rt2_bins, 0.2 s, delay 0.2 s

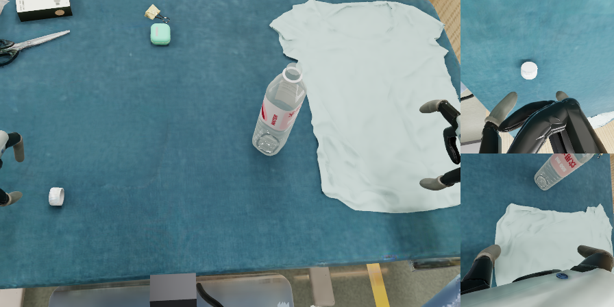R 309 -394 183, 44 38 -81, 89 -3 46, 100, tips -5 72 141, -10 161 142, -27 84 109, -35 82 78, -49 87 64. L 318 244 97, 15 -59 -80, 98 1 17, 49, tips 25 84 126, 45 126 144, 49 71 97, 49 79 70, 61 81 55. Camera -3 2 722, 49 -13 -86, -8 -99 11

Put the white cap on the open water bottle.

0 128 128 128 128 128 128 0 128 128 128 128 128 128 128 128 128 128 128 128 128 128 128 127 122 122 130 133 127 136 128 128 128 128 128 128 128 128 128 128 128 128 128 128 128
